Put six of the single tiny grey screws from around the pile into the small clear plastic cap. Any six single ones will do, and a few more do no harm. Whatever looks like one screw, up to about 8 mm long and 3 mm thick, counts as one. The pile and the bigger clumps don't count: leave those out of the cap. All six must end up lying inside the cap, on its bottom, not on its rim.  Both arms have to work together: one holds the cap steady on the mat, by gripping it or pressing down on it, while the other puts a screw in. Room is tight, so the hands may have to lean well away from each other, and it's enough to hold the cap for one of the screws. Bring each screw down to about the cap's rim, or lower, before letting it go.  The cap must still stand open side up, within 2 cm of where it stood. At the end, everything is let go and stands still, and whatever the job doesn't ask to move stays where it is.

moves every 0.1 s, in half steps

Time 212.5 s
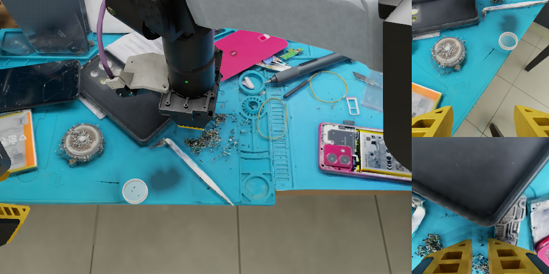C563 R500629327502600499517501599008 L451610291557571542559501419046

hold
hold
hold
hold
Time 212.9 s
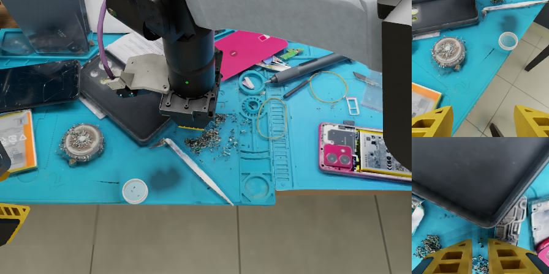C563 R500630327502600499517501599008 L451610291557571542559501419046

R496500502
R494502502500500502500
R494506502
R496508502
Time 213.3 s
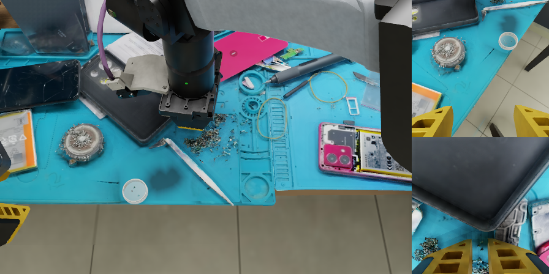C563 R500630327502600499517501599008 L451610291557571542559501419046

R496506500
R496504500
R498504498
R498504498
R498504498
R498504498
R498504498
R498504498
R498506498
R498504498
R498504500
R498504498
R498504498
R500502500500500502492
R500500500500500500492
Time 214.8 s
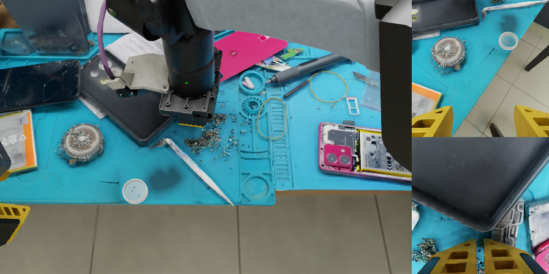C563 R500630327502600500517500599002 L451610291557571542559501419046

R500474496
R500448496
R493442490498516502500
R489436485498532502499
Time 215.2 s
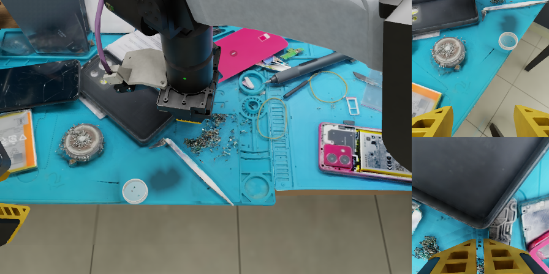C563 R499628328501600500519499598002 L451610291557571542559501419046

R484442465498548502499
R479442451496556502499
R468440436496560504499
R462436430498560504499
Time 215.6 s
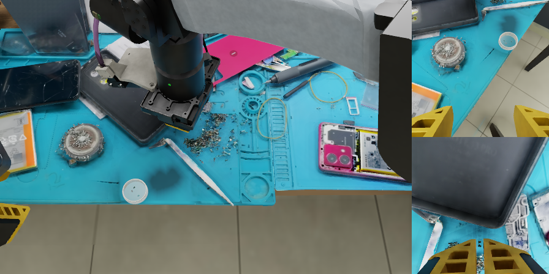C563 R496627323502600500541500591002 L451610291557571542559501419046

R462434428498564506499
R464430432498566506499
R464428434500566508499
R464426434500566508499
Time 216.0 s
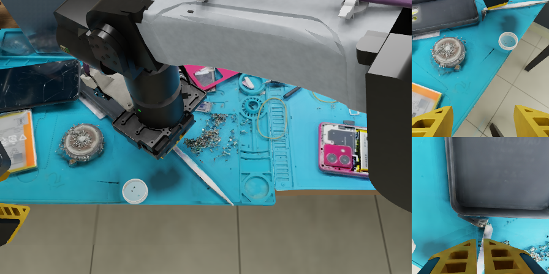C563 R490627314502600499565499576002 L451610291557571542559501419046

R462426434501566510499
R462424434501566510499
R473424453501552510499
R474424459503548512499
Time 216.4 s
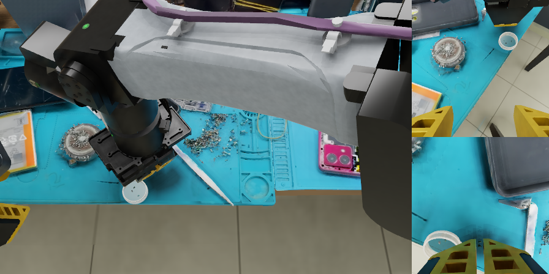C563 R485627305502600499582499558002 L451610291557571542559501419046

R478426463503544512499
R476428461503542510499
R478428467503532510499
R480430471503528512499
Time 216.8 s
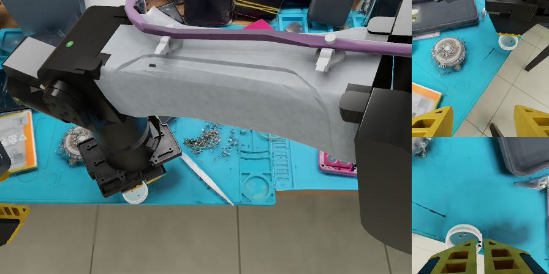C563 R483627301502600500589499545002 L451610291557571542559501419046

R485434475501526510499
R487438475501526510499
R485440473501524510499
R485440477501518510499
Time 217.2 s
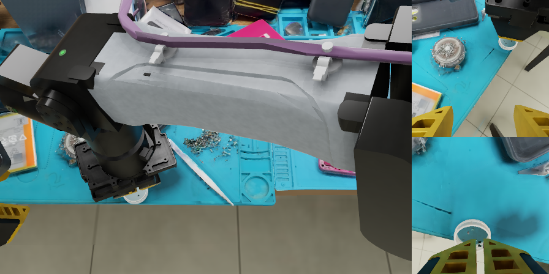C563 R482626300501600500594499535002 L451610291557571542559501419046

R487446483501512510499
R489452487503508510499
R491450490503506510499
R491450490503506510499
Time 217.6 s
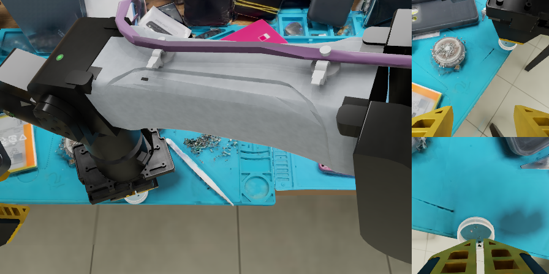C563 R481627299501600500595499532002 L451610291557571542559501419046

R491450488503504510499
R491450488500504508499
R491448488500504508499
R491448488503504510499
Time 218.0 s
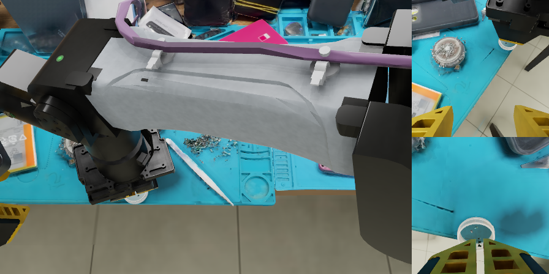C563 R481627298501600500595499531002 L451610291557571542559501419046

R491448490502502508499
R494454492502502508499
R500470496
R504490500
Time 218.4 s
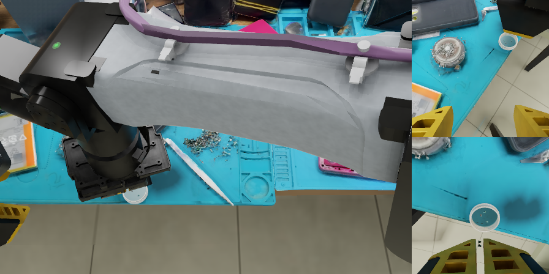C563 R479620297496600502595503530002 L451610291557571542559501419046

R506502500
R504504500
R502504502
R500504502
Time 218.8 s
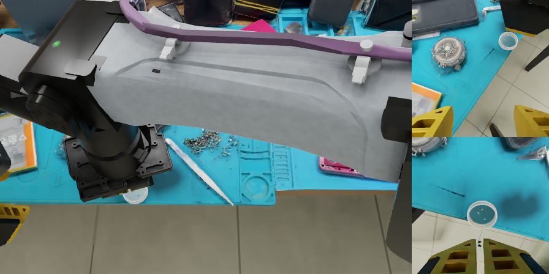C563 R480620297497600501595502530002 L451610291557571542559501419046

R500504502
R500506502
R500506502
R500506502
R500506502
R500506502
R500516504
R500526504
R498530504
R498536502
R498542502
R500546500
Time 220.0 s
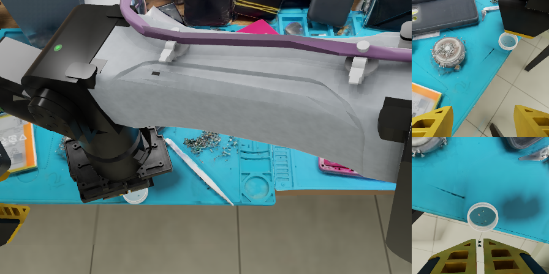C563 R480621297497600502595503530002 L451610291557571542559501419046

R498542502
R498542502
R496542502
R498540500
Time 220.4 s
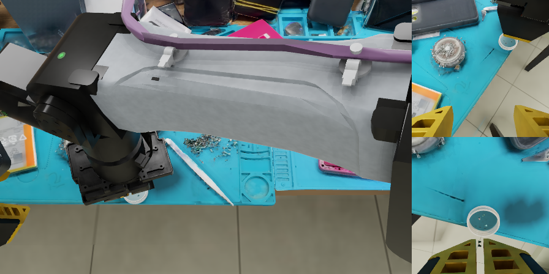C563 R480623297496600502595503530002 L451610291557571542559501419046

R500536500
R500536500
R502534500
R502534500
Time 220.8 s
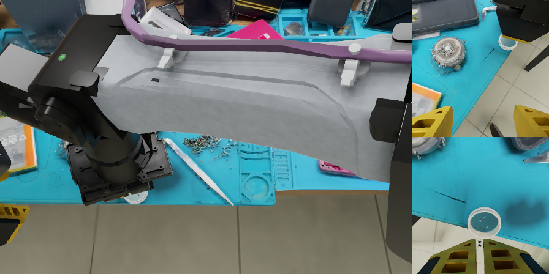C563 R480623297496600502595504530002 L451610291557571542559501419046

R502534500
R502530500
R500522500
R500512500
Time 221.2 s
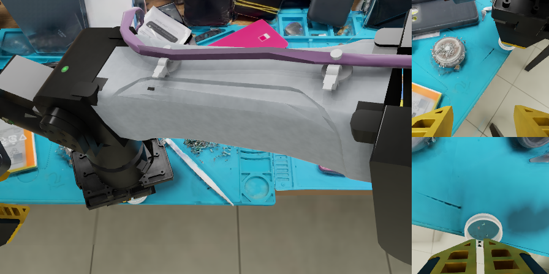C563 R480627297497600501595503530002 L451610291557571542559501419046

hold
hold
hold
hold
R502500500498498498514
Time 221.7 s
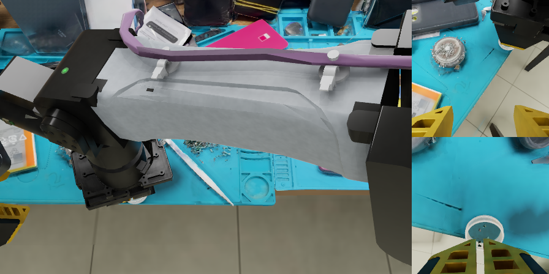C563 R480627297497600501595503530003 L451610291557571542559501419046

R502500500498498498508
hold
hold
R500496502
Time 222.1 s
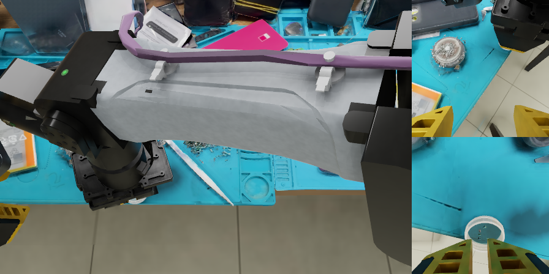C563 R480628297497600501595503531008 L451610291557571542559501419046

R500494502
R500494502
R500468502
R502442502
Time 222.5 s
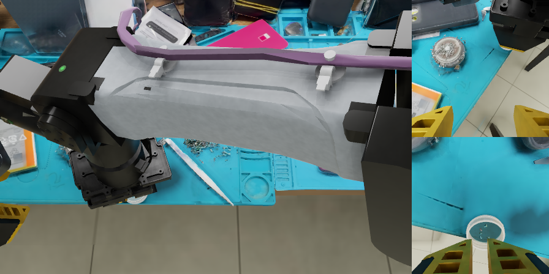C563 R479626297497600501595503531008 L451610291557571542559501419046

R508442508500516500500
R521454515500532498500
R538470528498546496500
R542468542498556498500
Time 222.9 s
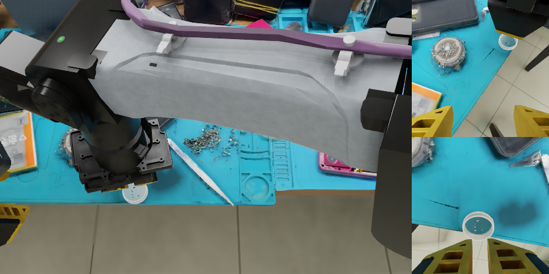C563 R481622300498600500598501520008 L451610291557571542559501419046

R543468552500560500500
R545468554500560502500
R545468552500558502500
R545470550500558502500
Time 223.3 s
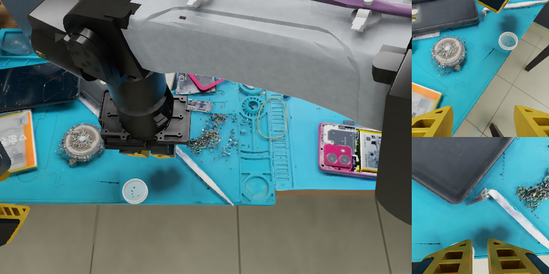C563 R487622311500600499600500492008 L451610291557571542559501419046

R547472546500558502500
R549472545500558500500
R548476543500558500500 L524500505502506496500
R548478543500560500500 L547500511504512492500
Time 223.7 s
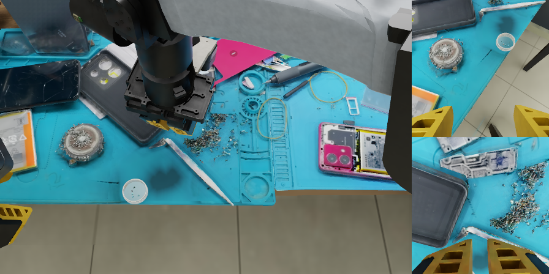C563 R494622320500600499594499466008 L453609291559570540555500417046

R540482534500556500500 L569504518505514488500
R533486526500554500500 L576510530505508488500
R523486513500544500500 L560508537507498490500
R514490501500542500500 L559510549509494489500
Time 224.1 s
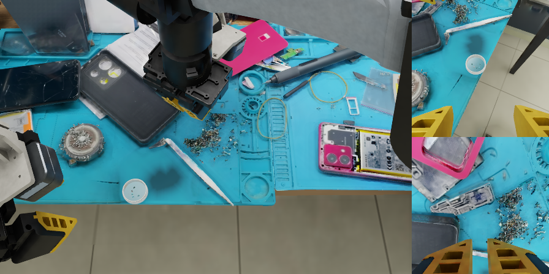C563 R498622326500600499584499445008 L466611290568567530543497410046

R510494495500542500500 L557514555511492489500
R508496494500540498500 L559518551512494491500
R508496494500532498500 L539506548514490493500
R508508494500522500500 L529502549518490491500
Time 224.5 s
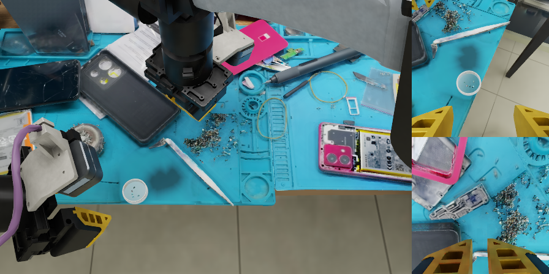C563 R499623326500600499575499434008 L474616292571565527540495409046

R508516494500514500500 L525506547517492489500
R506522494500510500500 L526516535515498489500
R498516500504510502500 L524514529514500491500
R494514504504508504500 L522500529517500489500
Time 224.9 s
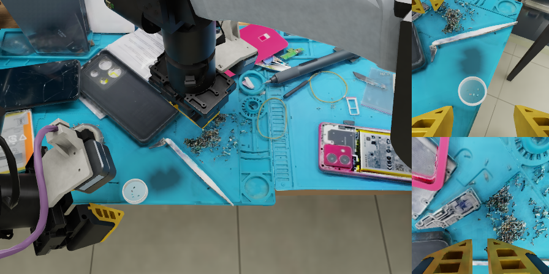C563 R500625325502600497573497432008 L476621294572564527540494408046

R496514502504508504500 L518496529517502489500
R498514502504508502500 L515498523517504487500
R500514500502508502500 L515502517515506487500
R498512502502506502500 L515504513515508487500
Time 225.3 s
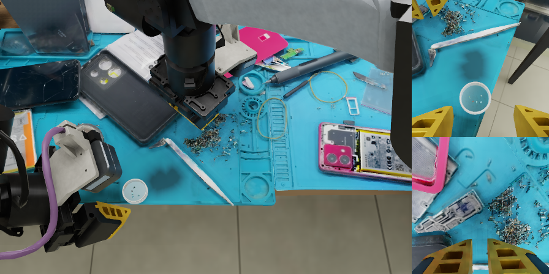C563 R500627325501600498573497432008 L478623296574562527539495408046

R498514500502506502500 L513496515515508487500
R500512500502506502500 L509488516517506489500
R500512500502506500500 L507484514516504491500
R500508500502506500500 L507486510514504491500
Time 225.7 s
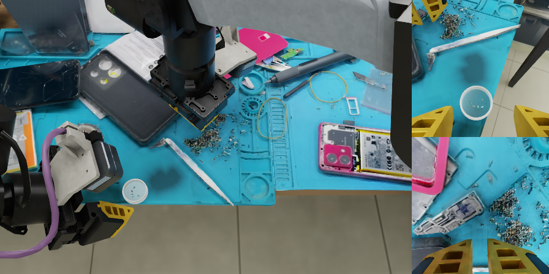C563 R500627325501600498573498432008 L479624296576559527536495407046

R500508500502506502500 L505488510512504493500
R500508500502506502500 L504490508512502493500
R500506498 L502494506510502495500
L502496504506502498500
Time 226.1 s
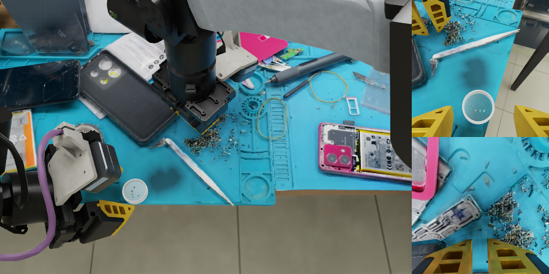C563 R500629325501600498572497430008 L479623297578556528535498406046

R496494502 L502496504
R498494500 L500498504
R500494500
R500492500
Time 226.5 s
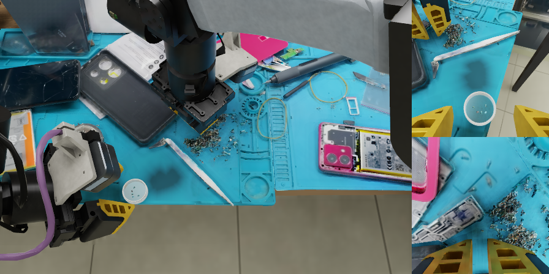C563 R500630325501600498571498430008 L479623297578556529535499406046

R500492500
R500492500
R502492502502510500500 L504508504
R504494504500518500500 L506514508
R504494504500524500500 L507518510
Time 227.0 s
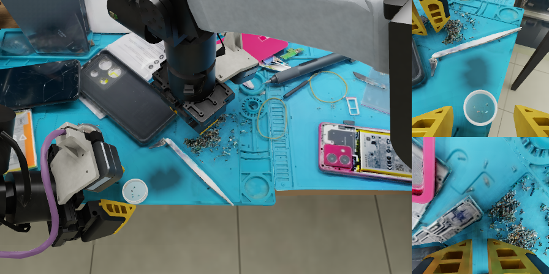C563 R500630325501600498569498428008 L479624298578556528535498406046

R504494504500522500500 L507512510
R506494506500532500500 L504510508
R508496506500542498500 L502514504
R510500505500538498500 L500518498
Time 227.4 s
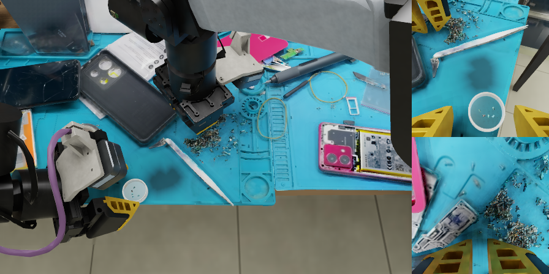C563 R500630325501600498558498419008 L480626299578556528535499406046

R508502506500528498500 L500518496
R508502504500518498500 L502510498
R506500504500510500500 L502504500
R506500504500506500500
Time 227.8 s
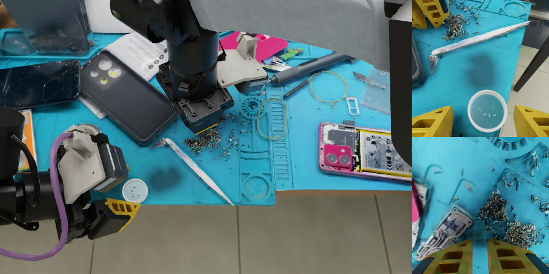C563 R501630326501600498549497413008 L480628299578555529535500406046

R504500504 L500504496
R502496504 L500506494
R502496502 L498506492
R502496502 L498506494
